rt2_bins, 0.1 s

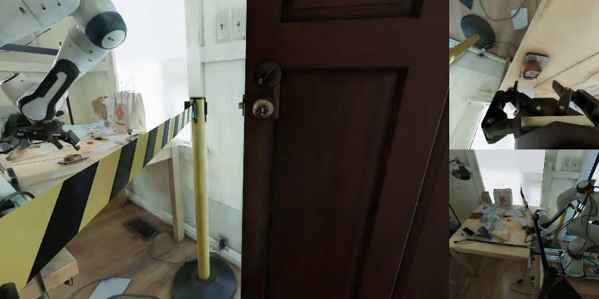R 334 406 57, 45 22 -87, -43 90 0, 88. Camera -12 -705 325, 77 57 -28, 59 -81 -1

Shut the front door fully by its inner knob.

0 135 120 134 127 129 128 1
